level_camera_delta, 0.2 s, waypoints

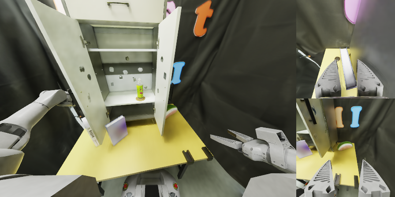R 423 422 310, -22 49 84, 97 -1 26, 119. L -510 491 680, 0 70 72, 99 -10 9, 80. Base. Camera 765, 0 50 86, 100 0 0

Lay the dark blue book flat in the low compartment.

R500500500500500500499 L498511513500500500501 B500500500
